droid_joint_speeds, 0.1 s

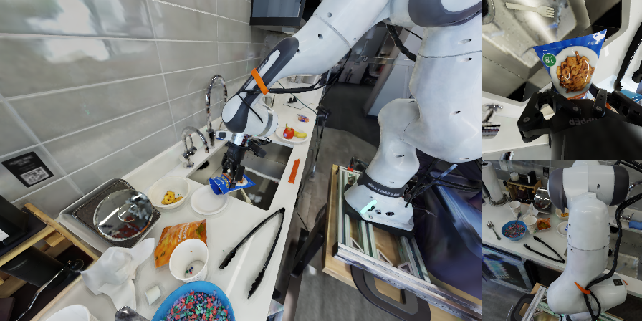R joints 32 23 -14 -129 59 148 -87, 513 216 58, 3 40 -92, -81 55 21, 83. Camera 272 607 524, 34 -72 -61, -88 -47 5

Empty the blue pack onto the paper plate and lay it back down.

[0.17, 0.04, -0.15, 0.10, -0.58, -0.09, 0.63, 0.07]
